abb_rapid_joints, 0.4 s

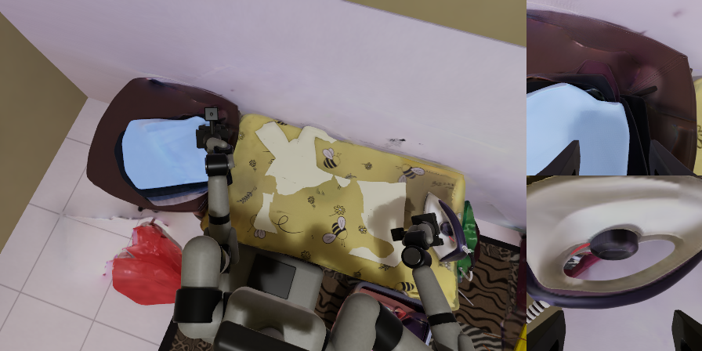R joints 17 81 0 -128 -74 13 -74, 417 -455 148, 33 -64 -70, 89 45 1, 58. L joints 8 -1 17 -133 -13 73 -2, 489 379 230, 67 42 -61, 42 -89 -16, 38. Camera 119 58 1181, 27 9 -96, 33 -94 0
T_ROB_R: MoveAbsJ [17.5,80.5,0.3,-128.3,-73.6,13.4,-74.0], vmax, fine, tool0;
T_ROB_R: g_MoveTo 58.0;
T_ROB_L: MoveAbsJ [8.3,-0.6,17.1,-133.3,-13.2,73.2,-2.0], vmax, fine, tool0;
T_ROB_L: g_MoveTo 37.7;

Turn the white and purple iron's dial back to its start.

T_ROB_R: MoveAbsJ [16.7,76.1,-3.5,-124.5,-83.3,12.0,-72.1], vmax, fine, tool0;
T_ROB_R: g_MoveTo 58.5;
T_ROB_L: g_MoveTo 38.7;
